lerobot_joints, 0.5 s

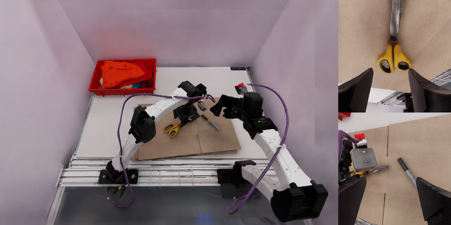R joints 6 55 44 -22 -17 19, 289 -213 187, 76 37 -53, 14 -90 -41, 81. L joints -51 137 133 -88 -1 11, 275 -16 94, 0 2 -100, -88 -47 -1, 60. Camera -122 25 855, 51 2 -86, 0 -100 -2
{"right_j1.pos": 5.9, "right_j2.pos": 54.8, "right_j3.pos": 43.9, "right_j4.pos": -22.4, "right_j5.pos": -16.7, "right_j6.pos": 19.1, "right_grip.pos": 100, "left_j1.pos": -50.6, "left_j2.pos": 136.9, "left_j3.pos": 133.0, "left_j4.pos": -87.5, "left_j5.pos": -0.9, "left_j6.pos": 11.1, "left_grip.pos": 74}

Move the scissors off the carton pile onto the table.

{"right_j1.pos": 5.9, "right_j2.pos": 54.8, "right_j3.pos": 43.9, "right_j4.pos": -22.4, "right_j5.pos": -16.7, "right_j6.pos": 19.1, "right_grip.pos": 100, "left_j1.pos": -51.0, "left_j2.pos": 135.7, "left_j3.pos": 123.7, "left_j4.pos": -79.6, "left_j5.pos": -0.7, "left_j6.pos": 12.5, "left_grip.pos": 72}
